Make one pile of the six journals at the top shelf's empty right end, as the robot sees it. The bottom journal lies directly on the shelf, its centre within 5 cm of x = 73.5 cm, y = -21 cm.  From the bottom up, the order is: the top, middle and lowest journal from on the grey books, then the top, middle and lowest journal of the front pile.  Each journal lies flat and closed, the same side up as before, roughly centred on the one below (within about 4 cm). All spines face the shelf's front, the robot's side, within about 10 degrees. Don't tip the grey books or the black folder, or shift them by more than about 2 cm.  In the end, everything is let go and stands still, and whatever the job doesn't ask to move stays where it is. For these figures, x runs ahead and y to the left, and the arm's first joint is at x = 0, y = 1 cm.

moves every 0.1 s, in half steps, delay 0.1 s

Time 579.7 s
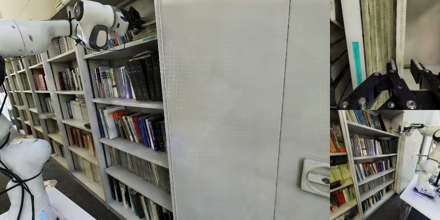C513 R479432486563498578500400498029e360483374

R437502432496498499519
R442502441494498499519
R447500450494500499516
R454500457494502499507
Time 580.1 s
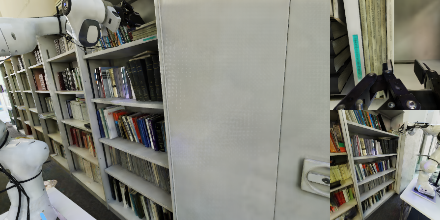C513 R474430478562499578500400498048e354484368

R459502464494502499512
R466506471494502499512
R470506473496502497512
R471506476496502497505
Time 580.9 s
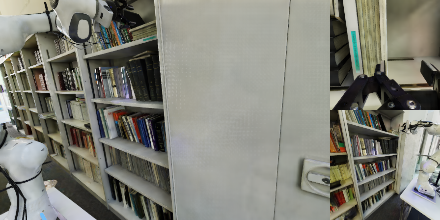C513 R470427472563499578501400498060e350486365

R478510487494502499500
R479512491494502499500
R481512491494502497500
R481512491
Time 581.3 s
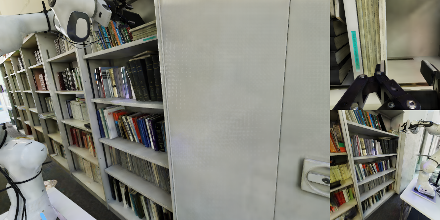C513 R469427471563499578501400498060e349486364

R481512491
R483510491
R487506494
R493504495
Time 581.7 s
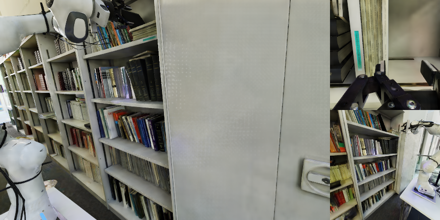C513 R467428470563500577500400500060e347486363

hold
hold
R504498503
R504496503
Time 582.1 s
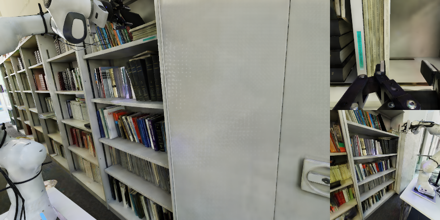C513 R467429470563501577500400501060e347487362

R504496503
R504496503
R504496503
R504496503
R504496503
R504496503
R504496503
R504494501
R504494501
R502494500
R502496500
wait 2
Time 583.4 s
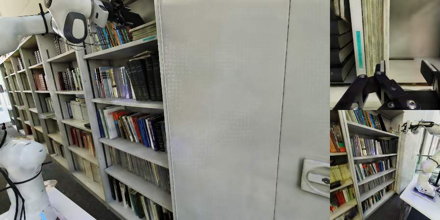C513 R467428470564500577499400501060e347487363

hold
hold
hold
hold
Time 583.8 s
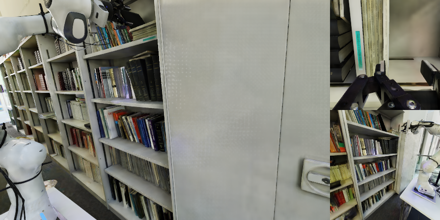C513 R467428470564500577499400501060e347486363

hold
hold
hold
hold
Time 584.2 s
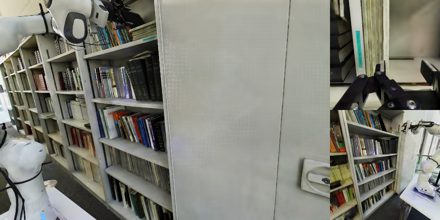C513 R467428470564500577499400501060e347486363

hold
hold
hold
hold
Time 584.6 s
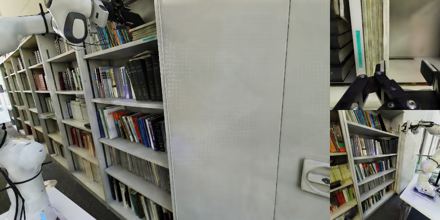C513 R467428470564500577499400501060e347486363

done
